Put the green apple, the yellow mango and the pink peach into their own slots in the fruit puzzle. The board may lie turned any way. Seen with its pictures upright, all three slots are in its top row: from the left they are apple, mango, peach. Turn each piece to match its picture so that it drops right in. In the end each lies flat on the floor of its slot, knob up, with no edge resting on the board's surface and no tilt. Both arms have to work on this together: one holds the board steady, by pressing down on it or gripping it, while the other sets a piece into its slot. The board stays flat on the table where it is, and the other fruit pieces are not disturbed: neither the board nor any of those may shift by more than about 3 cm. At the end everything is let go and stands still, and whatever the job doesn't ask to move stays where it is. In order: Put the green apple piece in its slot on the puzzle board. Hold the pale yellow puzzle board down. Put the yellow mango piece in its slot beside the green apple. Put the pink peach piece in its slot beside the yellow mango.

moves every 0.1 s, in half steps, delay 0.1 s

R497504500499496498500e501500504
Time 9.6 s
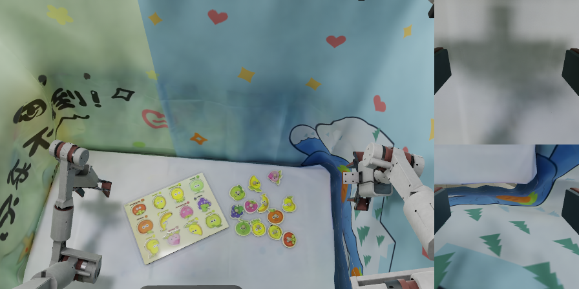C561 R581731351497595531505469595078e560600261 L392798370502600499600498497079e383777309

R496510501495484494500e503500513 L499504498
R487522503492468489500e506502531 L498506497
R477534503486454485500e508504547 L497504500
R468546501482440483500e510508563 L497504500
R461554505479428483500e511512577
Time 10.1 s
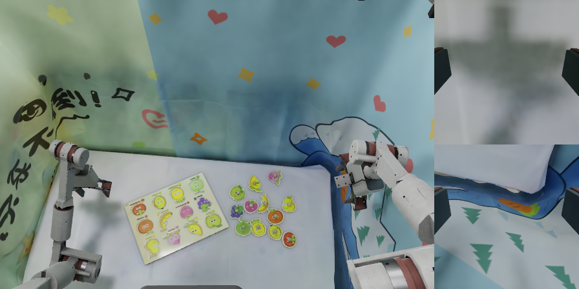C561 R577738351498597522476478595078e561601269 L392798370502600499600498496079e383777310

R455562507478418481500e514520587
R449568509477408483500e516526596
R442572509476400485500e515534602
R435574514478398491500e516544606
R429576519479396496500e517552608
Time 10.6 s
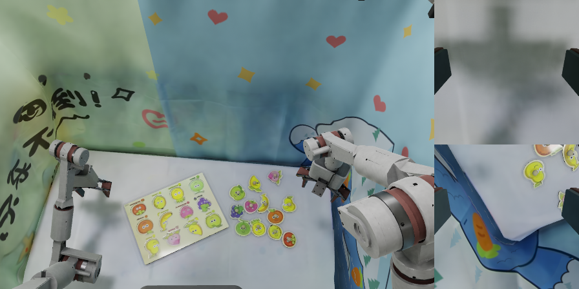C561 R564755353504600502411503545078e564608294 L392798370502600499600498496079e383777310

R425576524480394497500e517562608
R419576526486396501500e516570603
R413574531488400504500e516576596
R413570534490404507500e515582592
R412566537494412509500e515584582
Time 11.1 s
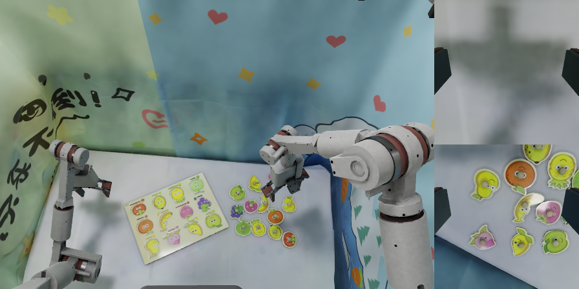C561 R543775360508599493414504449078e568625320 L392798370502600499600498496079e383777310

R415560537497420510500e513584573
R419554536498426511500e513582563
R429548536502436509500e511578554
R438542535503446508500e510570543
R447534530503456508500e508562534
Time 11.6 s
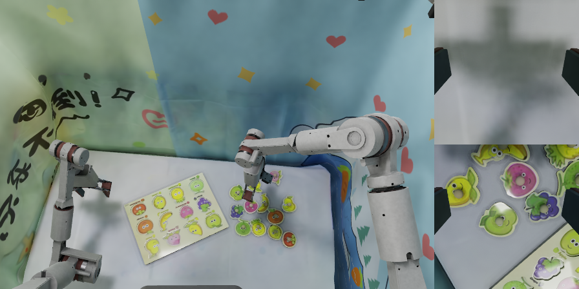C561 R522789370504600497467498406078e571646337 L392798370502600499600498496079e383777310

R462526526505466506500e509548526
R473518521504476505500e506534518
R487510513501486502500e502520509
R496502505e502506503
hold
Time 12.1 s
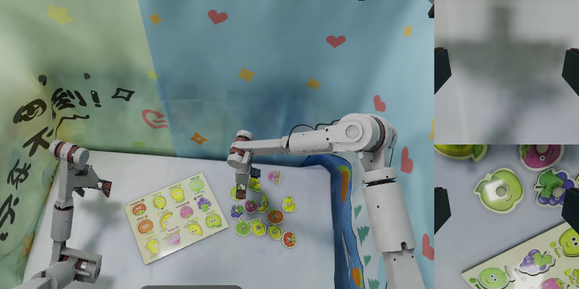C561 R513795375500600499490499400078e572657343 L392798370502600499600498496079e383777310

R502498503
R504498505
R504498505
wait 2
R500506503500482500460 L511500494500500500460
R497514502500464500460 L518500491500500500460
R494522502500438500460 L535500481500500500460
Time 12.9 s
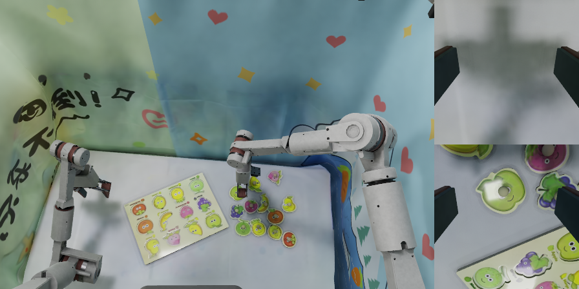C561 R514795376501600500497500400071e572658343 L392798370502600499600498497069e383777309

R491526504500416500474 L549502472501500502460
R491530504498414501490e517554519 L563502467501502502466
R490534503498416501500e517556519 L569502465501502502479
R491534502498440501500 L572502465
R496532501500464500500 L572502463e559514478
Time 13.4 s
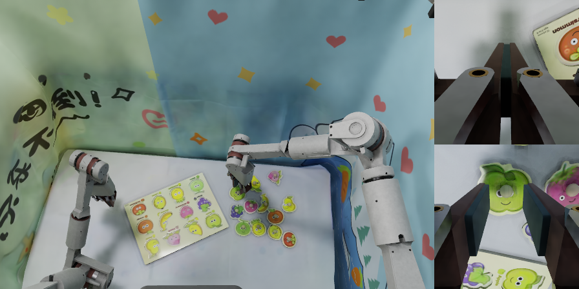C561 R511802377500600500568500427026e576669348 L407798362501600500600499496000e393781305

R498528501500482500500 L566502465e553512477
R500526500 L560502470500500500500
R500518500 L541502478
R502512499 L529500485
R500506500500500500473 L512500493
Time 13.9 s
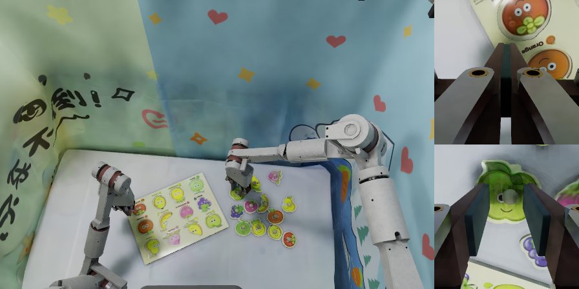C561 R511808377500600499576500435026e575675349 L421799355500600500600500496000e403783301

R500502500500500500473e507508502
R500500500500500500484e507508502
R499500498500502500489
R500500500500502500489
R501500502500500500489
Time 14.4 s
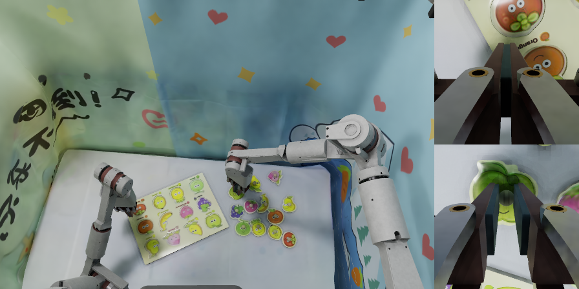C561 R511809378500600500576500435011e576676349 L422799354500600500600500496000e404783301

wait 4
R499480498500502500490 L500504500
R496462495500506500490 L502506499
R489458488501528502490 L500512497
R480460480502546503490 L499516496
R471472469502562506490 L499520496
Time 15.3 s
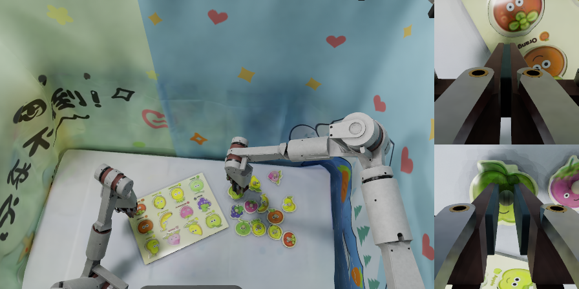C561 R509803376499600500565500424011e576671348 L423800354501600500600499496000e404784299

R465486461503576508490 L501524494
R464494457500584507490 L500524493e477510483
R463498455499590508490e476476488 L500524493e477510483
R462500454497590510490e474480489 L498522494
R460500450498590511490 L499520496
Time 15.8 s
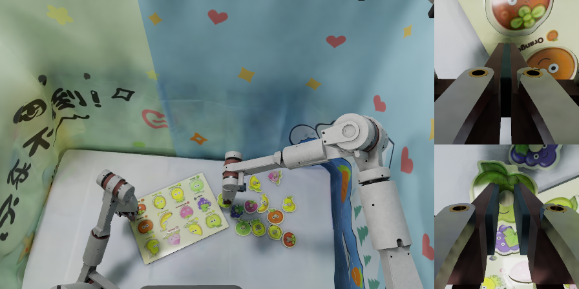C561 R500799366493600503499503400011e571662345 L423805353501600500600499497000e401786296

R460500455497588510490 L500514497
R464502457496582511490e465484487 L499510498
R469508463496572511490e479500496 L499506498
R473514465494562509490
R482520476496540505490
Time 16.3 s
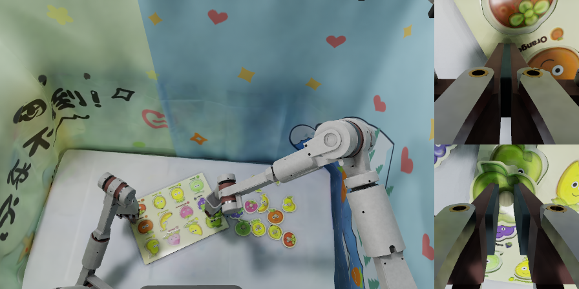C561 R489800354487599508422494437011e561657341 L423809352501600500600499497000e399787293

R490522487500520503490e500530513
R496516495500510500490e523540523
R498512494
R498506497
Re509508506
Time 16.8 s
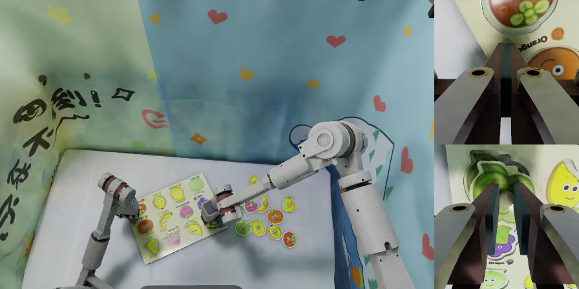C561 R488805350487599509414493449011e560662343 L423809352501600500600499497000e399787293

Re511508504
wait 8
L500502500
hold
L500502500
hold
L500502500
L500504500
hold
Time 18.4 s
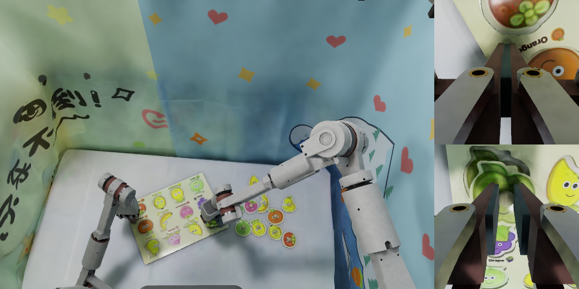C561 R488805351487599509414493449011e561663344 L423809352501600500600499497000e399787293

hold
R502506499
R505510496
R505510496e524528515
R503508498e531536517
R504506495497500500490
R508504494496498498490
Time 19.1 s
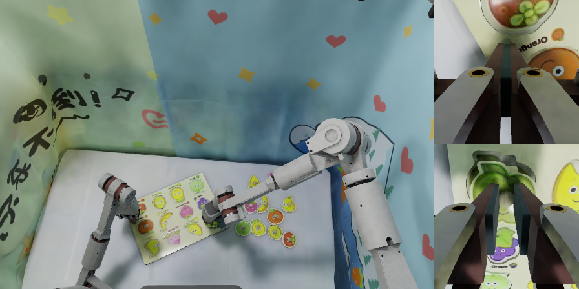C561 R489807351487599509414493450011e564668346 L423809352501600500600499497000e399788293

R508502494496500495490
R508500494495500494490e514526509
R504502495494500492490e511538512
R499506496491502492490
R497506500493500490490
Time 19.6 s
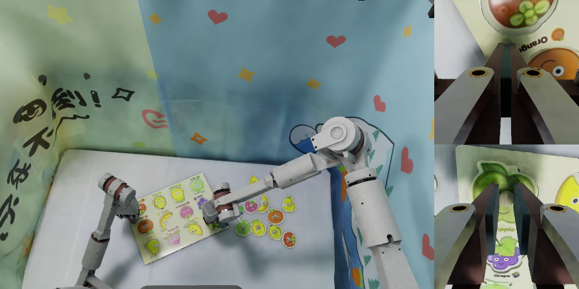C561 R490807349492600505414495450011e566672348 L423809352501600500600499496000e399788293

R496504501493500490490
R493504500495500494490e495536506
R491502502498500497490e503538508
R494502499
hold
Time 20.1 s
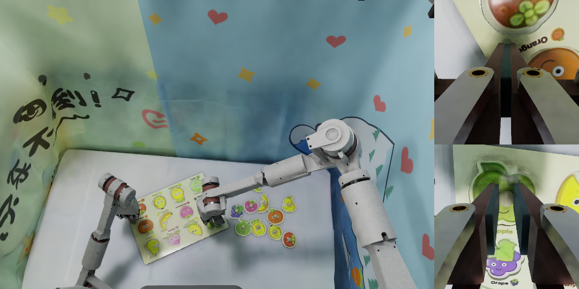C561 R489807350499600500414499449011e564679349 L423809352501600500600499496000e399788293

hold
L500504500
R500502500
R500504500
L500500500
Re505514504
Re505512504
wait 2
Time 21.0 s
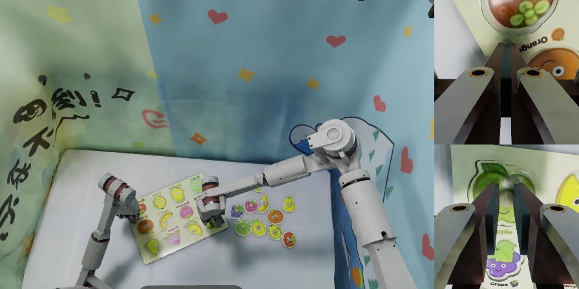C561 R489808350499600500414499449011e565681349 L423809352501600500600499496000e399788293

hold
R500500500500500500514
R500500500500500500508
R500500500500500500506
hold
hold
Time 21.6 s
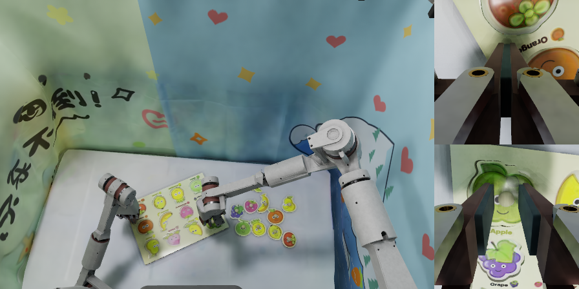C561 R489808350499600500414499449019e565681349 L423809352501600500600499496000e399788293

hold
R500490500500500500507
R500478500500500500507 L502500499
R502462503500480500505
R504450505500458500500e523488500
R503452508500444500500e527494502
R503458508501434502500
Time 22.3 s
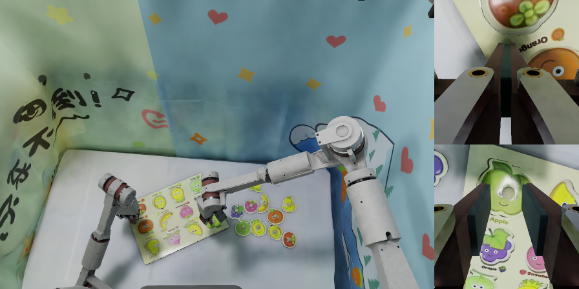C561 R490800350500600499427499432024e568679349 L423809352501600500600499496000e399788293

R505472506501426502500 L500502500
R506482508500422500500
R506492508500422500500
R506498508501422502500
R508500507501426502500
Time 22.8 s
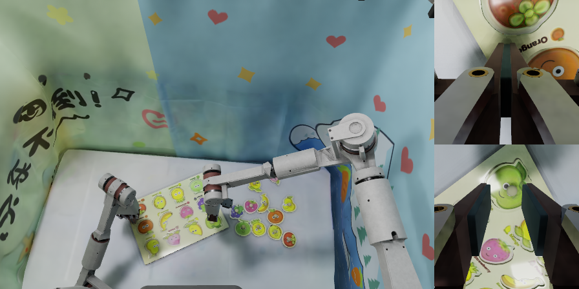C561 R492795352499600499492499400024e572678349 L423809352501600500600499496000e399788293

R506500505500432500500
R504500505500442500500
R504500505500450500500 L500502500
R502500503500474500500
hold
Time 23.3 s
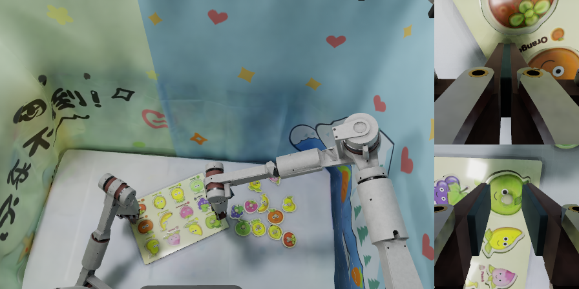C561 R493795353500600499546499411024e574679350 L423809352501600500600499496000e399788293

hold
hold
R511504504e502492499
R536514518496502495500e502476496 L500502500
R568524539491504492500e504458492
R588522569492508493500e505440486
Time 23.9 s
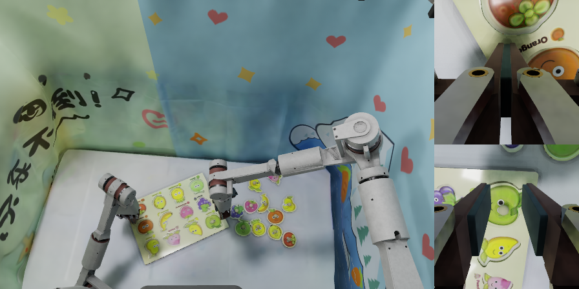C561 R498797355501600496546496411024e575676349 L423809352501600500600499496000e399788293

R602512594499512496500e507432482
R602496614504516499500e507430480
R593480618508516501500e506436478
R574472607512514503500e504448482
R546476570510508503500e503466488
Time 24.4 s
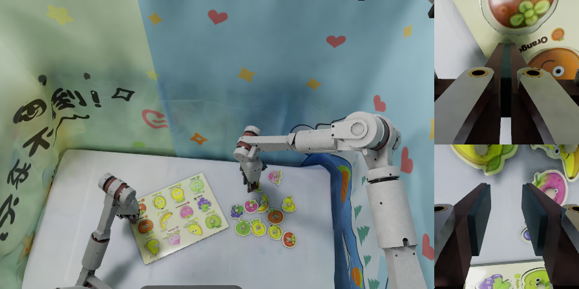C561 R521798380501600497536497407024e576661345 L423809352501600500600499496000e399788293

R520488530e501486494
R505498506
hold
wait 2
R499512498
R498524497
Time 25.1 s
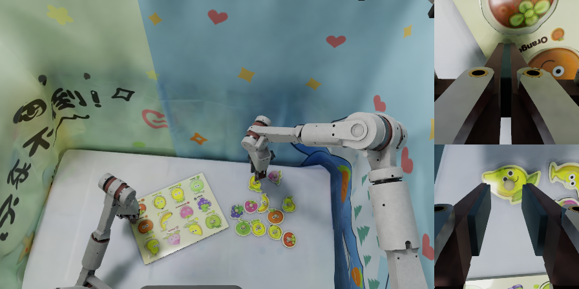C561 R526795387500600500533500406024e576658344 L423809352501600500600499496000e399788293

R498536494
R498544494
R499546496
R499544496e503538513
R500534497e507532512
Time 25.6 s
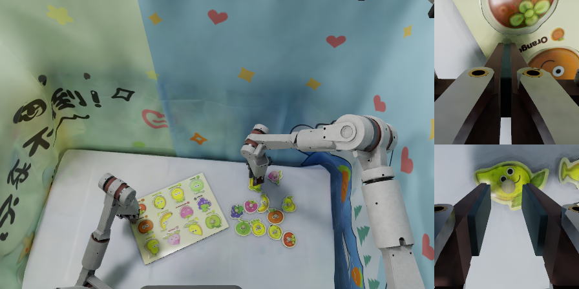C561 R525805386500600500534500406024e575663346 L423809352501600500600499496000e399788293

R498524497
R500510500500500500475
R500502500500500500475
R500500500500500500485
R500500500500500500489
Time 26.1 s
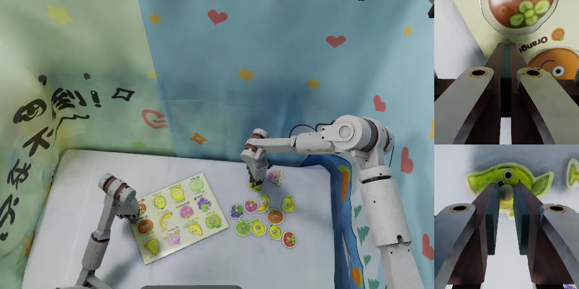C561 R525809385500600500534500406011e575666347 L423809352501600500600499496000e399788293

R500500500500500500489
R500500500500500500489
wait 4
R499480498500504500490
R496462495500506500490
R482456489500522500490
R470460480500538500490
R457474470500554500490
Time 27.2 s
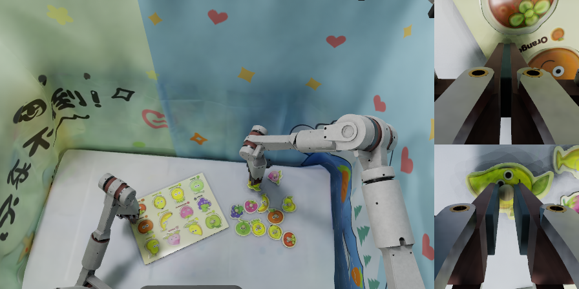C561 R523803384500600499521499402011e573662345 L423809352501600500600499496000e399788293

R448486462500566500490e463482488
R441494452497574500490e456488488
R433498448497582500490
R430500448499586498490
R430500448500586500490e437488477
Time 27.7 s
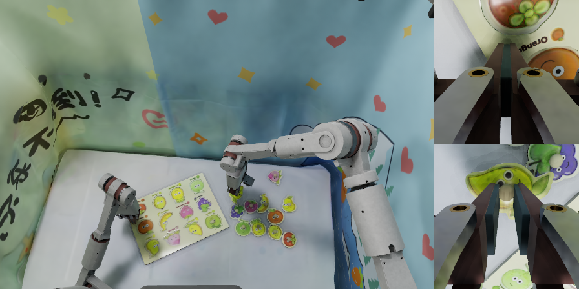C561 R509800373499600498459498409011e562657342 L423809352501600500600499496000e399788293

R432500447500588500490e443492478
R429500443499588498490
R429500443499586498490
R429500446500584500490e481520502
R434500450500580500490e501534517
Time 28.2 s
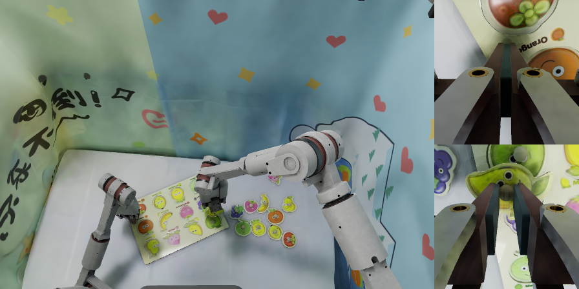C561 R489799358499600499402499481011e544654335 L423809352501600500600499496000e399788293

R434500447498576501490
R446500456498564501490
R455500464498552501490e501540517
R470502477501534502490e508532517
R481502485502518503490
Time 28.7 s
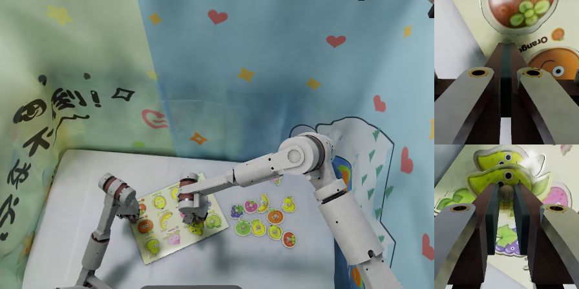C561 R475799348498600500409498541011e544662338 L423809352501600500600499496000e399788293

R491502492511508512490 L500500500
R496504498520502520490e526472501
R506510501519498518490e529488508
R506516498514498515490
R506520498508500507490
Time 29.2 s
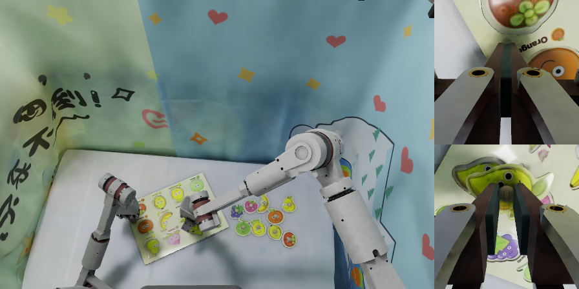C561 R472801347484598513413480546011e548661339 L423809352501600500600499496000e399788293

R504522499502498499490e521544524
R502518499495498494490e532564536
R496514495488502494490
R496506498492502496490
Re505514506
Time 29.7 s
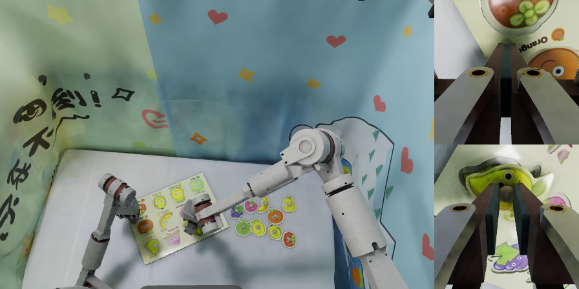C561 R474805347487599511413483546011e551668342 L423809352501600500600499496000e399788293

Re506510505 L500502500
hold
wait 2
R499504498
R499506498
R499508498e521538517
